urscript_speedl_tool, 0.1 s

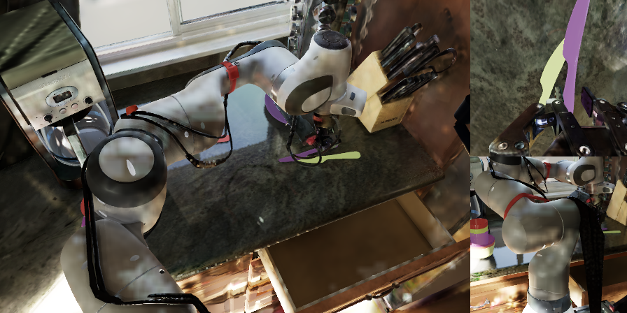R 228 777 617, 13 99 3, -38 2 92, 31. Camera 1007, 0 80 60, 100 0 0

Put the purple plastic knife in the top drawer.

speedl(in_tool([0.000, 0.000, 0.000, 0.00, 0.00, 0.00]), a=5)
rq_move(168)
